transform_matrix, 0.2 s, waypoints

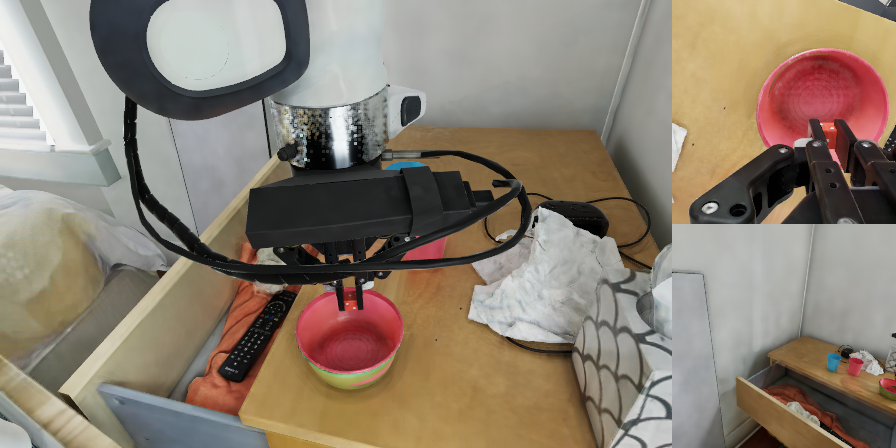R 313 -245 100, 1 0 -100, -53 85 -1, 15. Camera 54 -416 405, 68 47 -57, 51 -85 -9
matrix: -0.847 -0.532 0.015 0.313 -0.532 0.847 0.003 -0.245 -0.014 -0.006 -1.000 0.100; gripper: 0.015

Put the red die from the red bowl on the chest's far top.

matrix: -0.848 -0.530 0.004 0.314 -0.530 0.848 -0.002 -0.247 -0.003 -0.004 -1.000 0.100; gripper: 0.000
